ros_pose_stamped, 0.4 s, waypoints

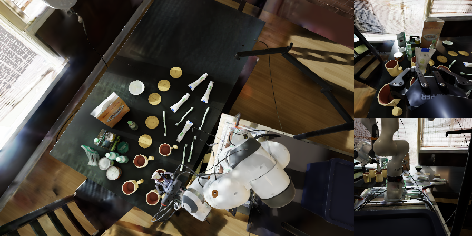R 409 242 230, 88 -23 -42, -25 -97 0, 31. Camera 321 139 1337, 8 -23 -97, -95 -32 0
pose: {position: {x: 0.4090, y: 0.2421, z: 0.2297}, orientation: {x: 0.836, y: -0.109, z: 0.534, w: 0.067}}
gripper: {position: 0.0307}

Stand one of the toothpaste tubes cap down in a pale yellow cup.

pose: {position: {x: 0.4158, y: 0.2431, z: 0.1570}, orientation: {x: 0.826, y: -0.096, z: 0.550, w: 0.074}}
gripper: {position: 0.0001}
